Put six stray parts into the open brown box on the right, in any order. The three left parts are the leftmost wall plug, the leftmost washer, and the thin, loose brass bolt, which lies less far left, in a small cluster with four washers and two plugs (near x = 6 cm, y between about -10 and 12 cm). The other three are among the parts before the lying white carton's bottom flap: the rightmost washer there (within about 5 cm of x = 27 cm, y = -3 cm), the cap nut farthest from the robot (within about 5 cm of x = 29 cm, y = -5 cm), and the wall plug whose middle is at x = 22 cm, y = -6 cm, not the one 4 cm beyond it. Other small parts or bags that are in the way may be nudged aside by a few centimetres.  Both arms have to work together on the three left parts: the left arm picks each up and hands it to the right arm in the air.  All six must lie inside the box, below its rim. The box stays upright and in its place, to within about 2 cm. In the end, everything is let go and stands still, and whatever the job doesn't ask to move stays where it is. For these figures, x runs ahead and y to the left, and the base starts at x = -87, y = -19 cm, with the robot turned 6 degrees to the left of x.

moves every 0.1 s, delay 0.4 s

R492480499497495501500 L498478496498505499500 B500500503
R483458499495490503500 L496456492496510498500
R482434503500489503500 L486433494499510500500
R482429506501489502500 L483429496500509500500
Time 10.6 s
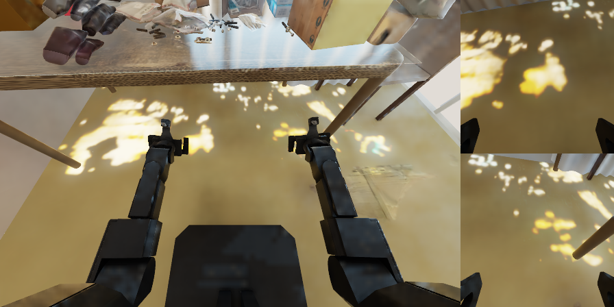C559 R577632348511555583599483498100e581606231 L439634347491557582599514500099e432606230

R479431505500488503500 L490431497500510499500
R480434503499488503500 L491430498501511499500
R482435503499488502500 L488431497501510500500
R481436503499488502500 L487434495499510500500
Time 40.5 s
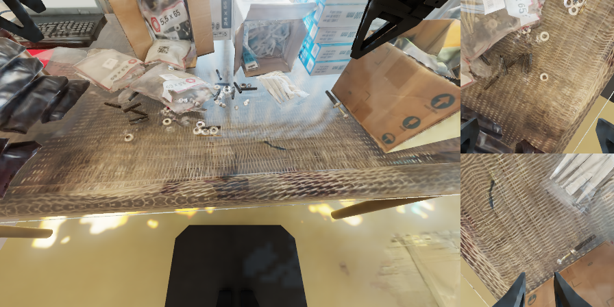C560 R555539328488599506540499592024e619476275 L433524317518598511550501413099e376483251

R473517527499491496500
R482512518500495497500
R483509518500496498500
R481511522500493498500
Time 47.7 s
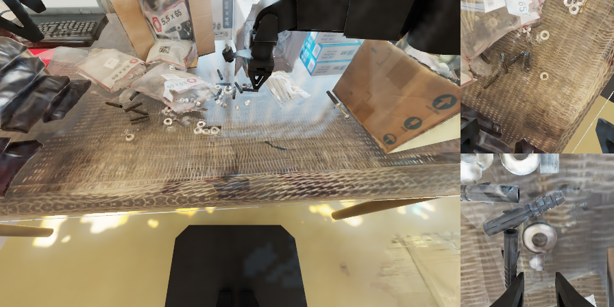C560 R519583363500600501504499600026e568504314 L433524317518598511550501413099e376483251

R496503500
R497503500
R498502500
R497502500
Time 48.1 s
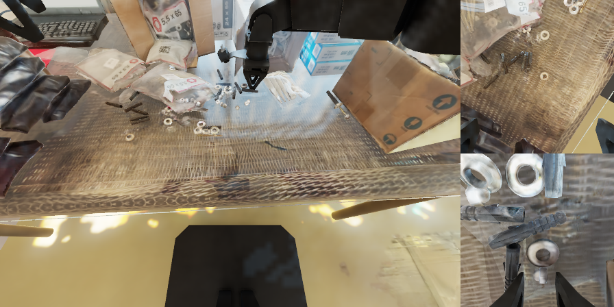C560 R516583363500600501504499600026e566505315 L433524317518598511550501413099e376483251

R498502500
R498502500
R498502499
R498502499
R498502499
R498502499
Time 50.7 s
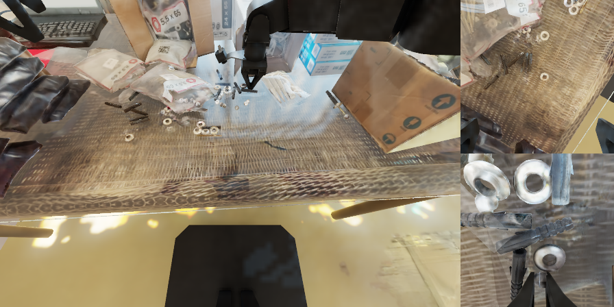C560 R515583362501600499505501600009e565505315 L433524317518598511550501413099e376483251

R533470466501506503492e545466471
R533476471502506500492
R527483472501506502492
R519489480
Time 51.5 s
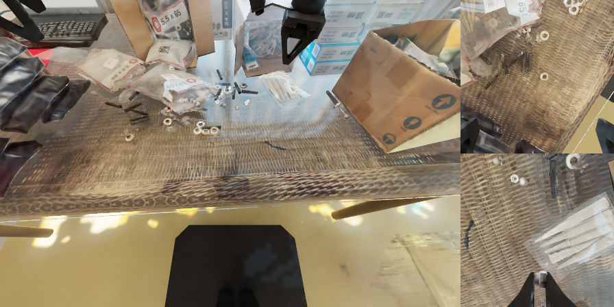C560 R532553346495600503521499598009e593481299 L433524317518598511550501413099e376483251

R520486480501504501492
R522485478501506501492
R528480473501507502492
R522486483501505502492
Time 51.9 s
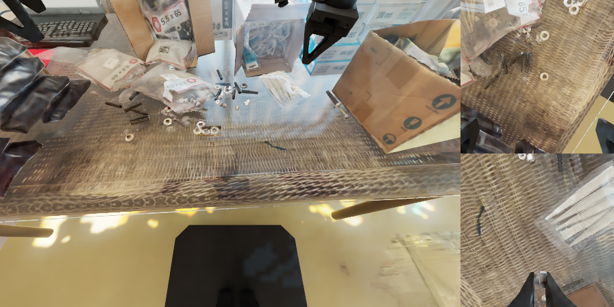C560 R541548338492600504531499595009e605478290 L433524317518598511550501413099e376483251

R519488482501504502492
R523486479501506502492
R529480474502508502492
R521485482502506502492
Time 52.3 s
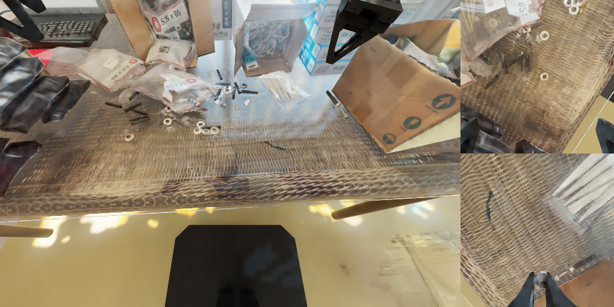C560 R550543330490599505539499592009e614477281 L433524317518598511550501413099e376483251

R519488483501504502492
R525488481500505502492
R532483479502507503492
R522488486502505502492
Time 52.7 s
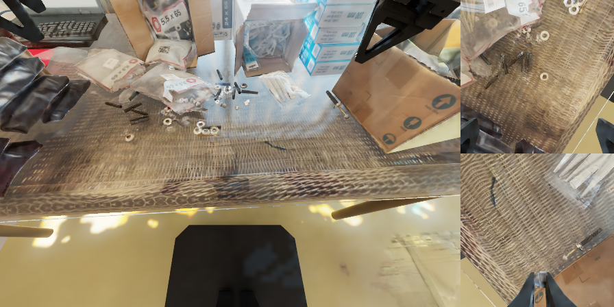C560 R558539323489599507547499588009e623477270 L433524317518598511550501413099e376483251

R522491491501503501492
R529492492500503501492
R538489494502506503492
R528491498502506503492
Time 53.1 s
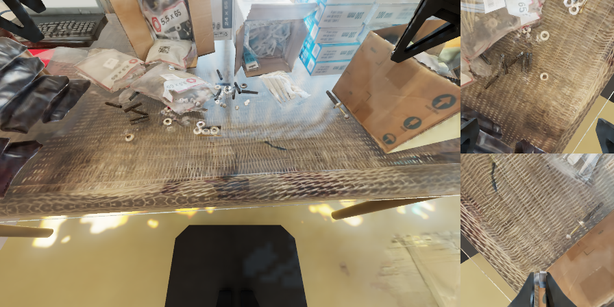C560 R568535317487599509553500585009e631480259 L433524317518598511550501413099e376483251

R527493503501503502492
R533494506
R541494510501504501492
R530496507501505501492
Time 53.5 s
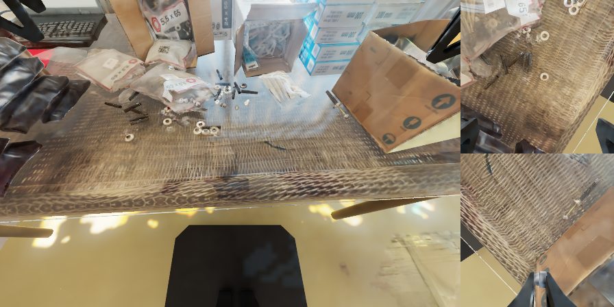C560 R578533314486599509556500583009e636485251 L433524317518598511550501413099e376483251

R529497507502504501492
R534498508
R544500511501504501492
R532499508501504501492
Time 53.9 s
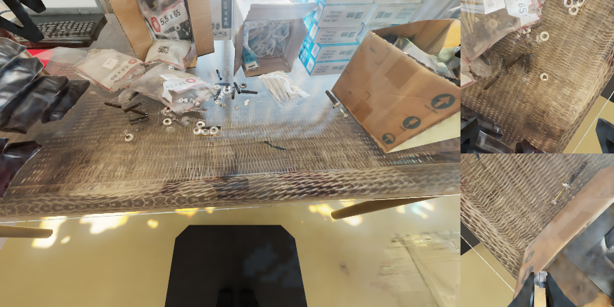C560 R589533315486599508556501583009e639488246 L433524317518598511550501413099e376483251

R523510506501504500492
R520522504
R521529502
R517522500e506517497
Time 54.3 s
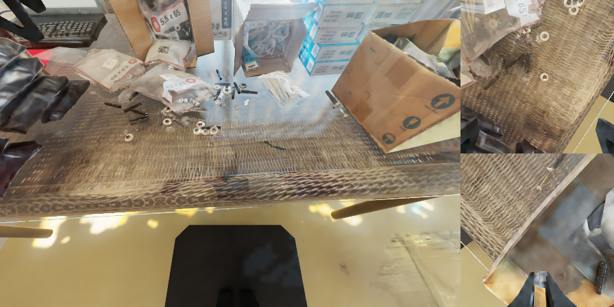C560 R600534318486599508556501583009e640489244 L433524317518598511550501413099e376483251

R510517499e505516497
R504514501
R503513500
R502512499
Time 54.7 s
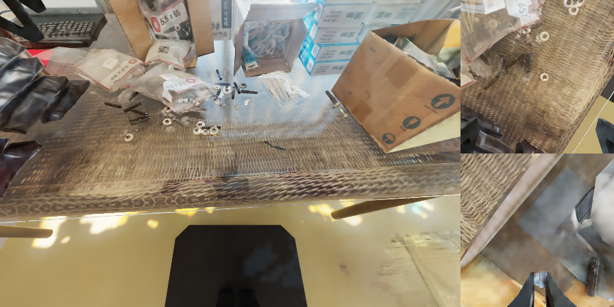C560 R606541320487599509557500582009e640491244 L433524317518598511550501413099e376483251

R502510498
R502509497
R502507497
R502508497e503509496
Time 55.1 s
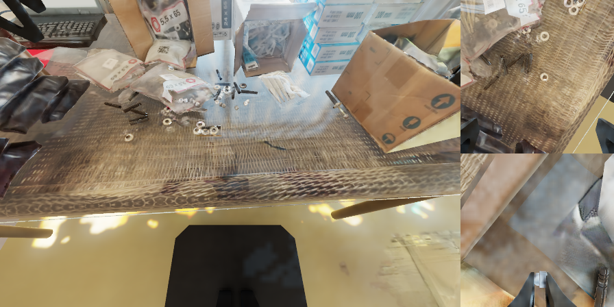C560 R607548321486599510558500581009e641495245 L433524317518598511550501413099e376483251

R502508497e503510496
R501507498
hold
R502498499
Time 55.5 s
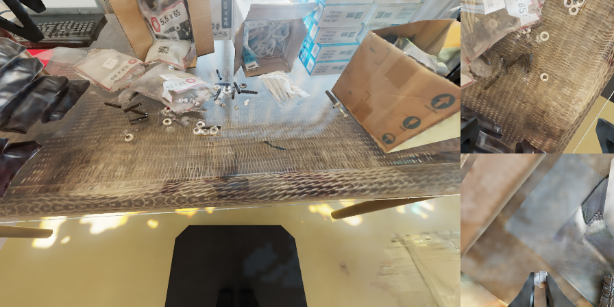C560 R607551321486599510558500582009e642496245 L433524317518598511550501413099e376483251

R502497499
R501497499
R502497499
R502497499
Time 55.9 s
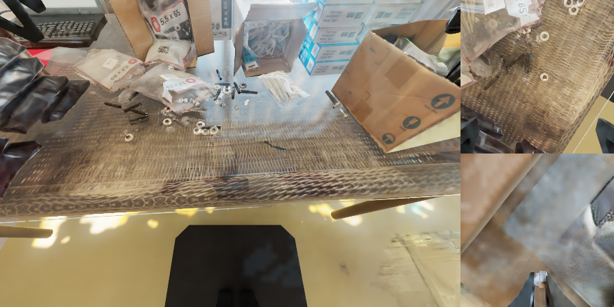C560 R608555320486599509558501582009e642498246 L433524317518598511550501413099e376483251

R501498499
R501498500
hold
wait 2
R500500500501500500522
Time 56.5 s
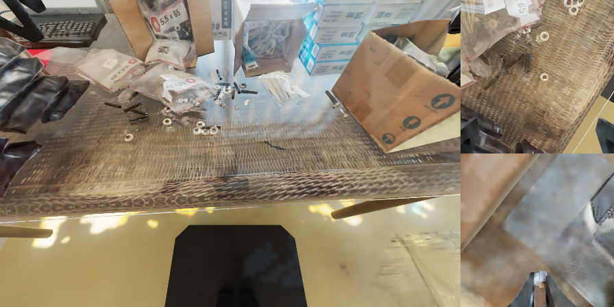C560 R608555320486599509558501581009e642498245 L433524317518598511550501413099e376483251

R500500500501500500522
R499500500500500501518
R499499500
hold
hold
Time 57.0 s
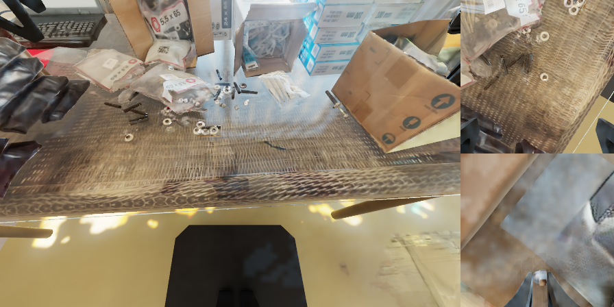C560 R608555320486599510558500581020e642498245 L433524317518598511550501413099e376483251

hold
R500477501
R500455500
R492443503503500499500
R482448502
R471470497
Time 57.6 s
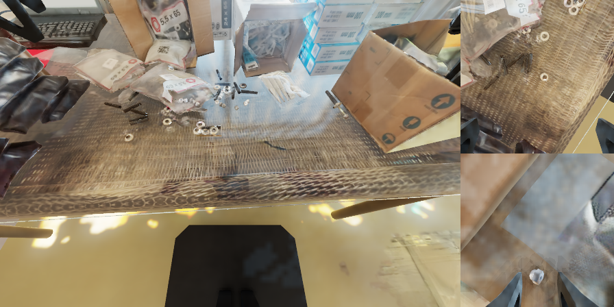C560 R608554319486599508558501582030e642498244 L433524317518598511550501413099e376483251

R466490492
R462502488498497499500
R461502488499497499500e498499508
R459501490499497499500e496497512
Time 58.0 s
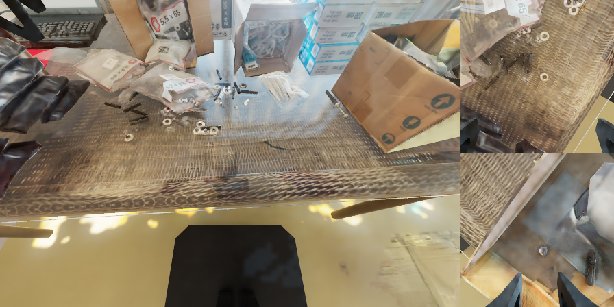C560 R604533320485598512559500580030e641491243 L433524317518598511550501413099e376483251

R458504490499496499500
R459508493498495499500
R459508497499494499500
R461509500499495498500
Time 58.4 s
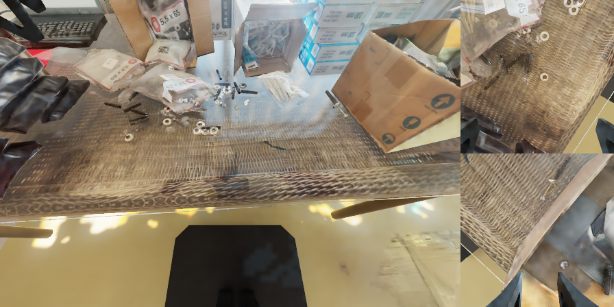C560 R591530317485598512560499580030e639487244 L433524317518598511550501413099e376483251

R463511505499493499500
R465513511499492500500
R468515515498493499500
R471514520499494499500
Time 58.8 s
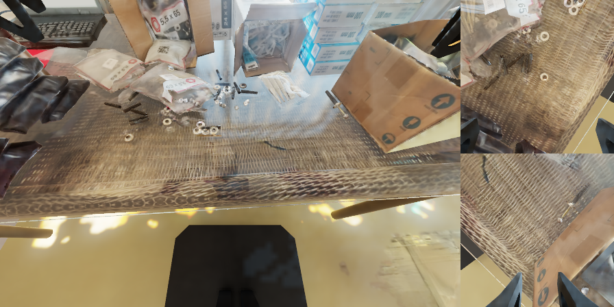C560 R575531316484598512558499581030e635483251 L433524317518598511550501413099e376483251

R473514524500494500500
R476516526500494500500e480504536
R477516527500494500500e479507535
R475516527500493501500
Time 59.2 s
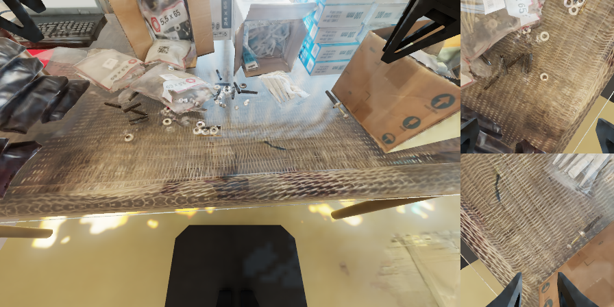C560 R561535320482598510550500587030e628478263 L433524317518598511550501413099e376483251

R475514528500493500500
R475515528500494500500
R475516529500495500500
R476516528500494500500
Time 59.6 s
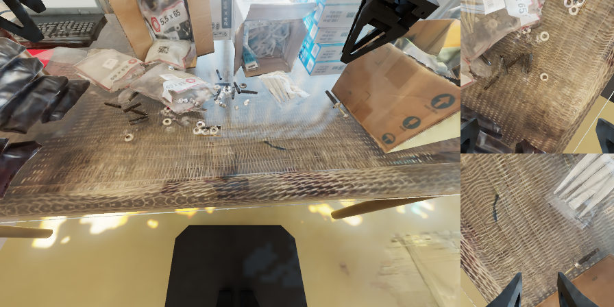C560 R551541329480598509540500591030e620478276 L433524317518598511550501413099e376483251

R475516528501494500500
R475516528501495501500
R475516528500494501500
R475517528500494500500
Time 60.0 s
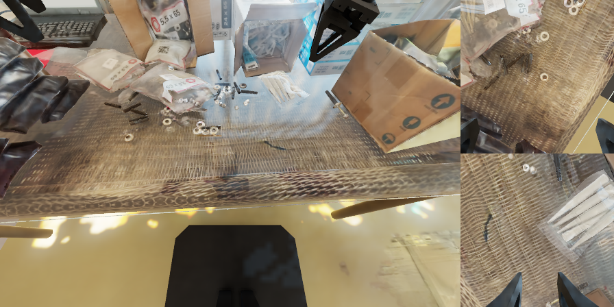C560 R542545337478597507532500595030e611480286 L433524317518598511550501413099e376483251

R475517529501495500500
R475518528501495501500e471523524
R478523526500497500500e473526522
R480529523499498501500
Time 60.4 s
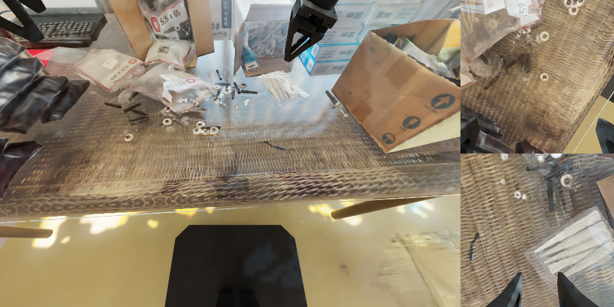C560 R531550348476597505520500598030e599484297 L433524317518598511550501413099e376483251

R483529520500498500500
R489519514
R493517509
R495518507
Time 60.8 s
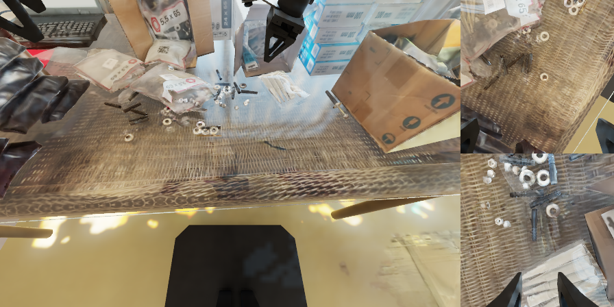C560 R522556356474596504513499599030e589490305 L433524317518598511550501413099e376483251

R495522505
R494521503
R496516503
R497513503
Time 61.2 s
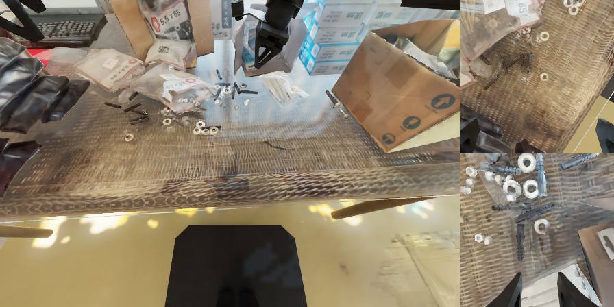C560 R517564362474596504512499599030e582496309 L433524317518598511550501413099e376483251

R497513502
R497514501
R497515501
R497514501
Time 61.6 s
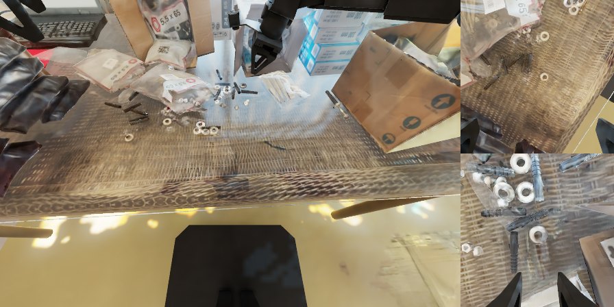C560 R516569363473596504512499599030e580499311 L433524317518598511550501413099e376483251

R498511501
R499508500
R499507499
R499507499
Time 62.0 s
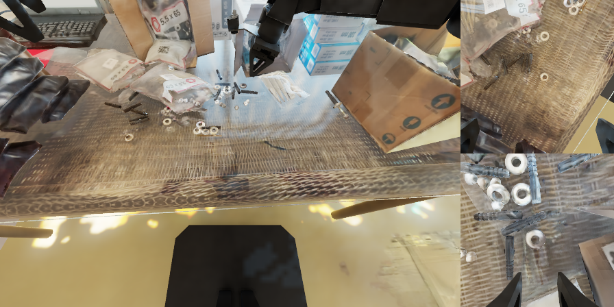C560 R515571364473596504512499599030e578501311 L433524317518598511550501413099e376483251

R499507499
R499506499
R500504500
R501502500
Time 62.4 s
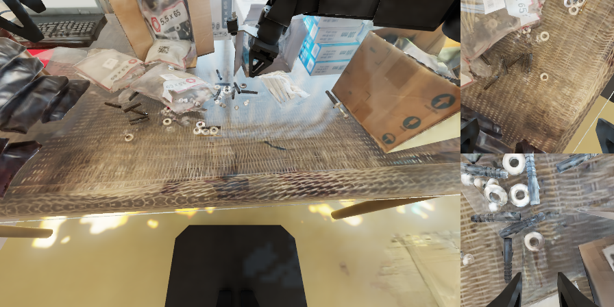C560 R515572365473596504512499599030e578501312 L433524317518598511550501413099e376483251

hold
hold
R493507499500499499500
R486511499
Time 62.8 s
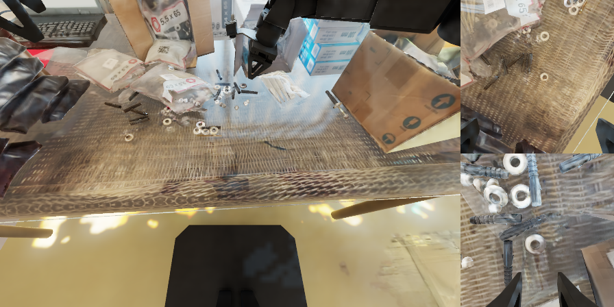C560 R514573364474596504511499599030e577502312 L433524317518598511550501413099e376483251

R483513497499498500500
R490509498
R499507501
R503508502
R502510501
R502510500
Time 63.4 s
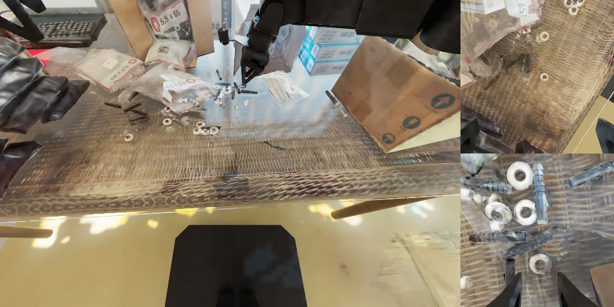C560 R510576364474597503509499600030e573504313 L433524317518598511550501413099e376483251

R501508500
R500507500
R500508500
R500505500
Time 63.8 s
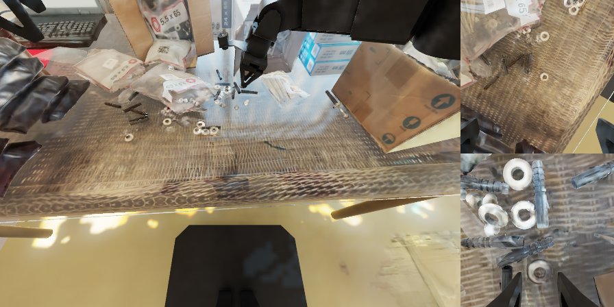C560 R509580364474597503509499600030e573506314 L433524317518598511550501413099e376483251

R500502500
hold
hold
hold
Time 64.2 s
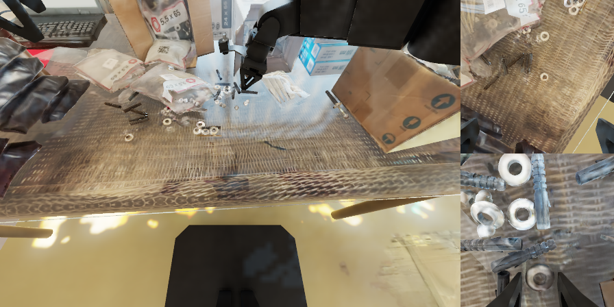C560 R509582364474597503509499600030e572507314 L433524317518598511550501413099e376483251

hold
R500502500
hold
R500502499
R500502499499500499470
R500502499499500499470
R500501500500501500478
R501502500500501500478
R501502499499500500478
R501502498
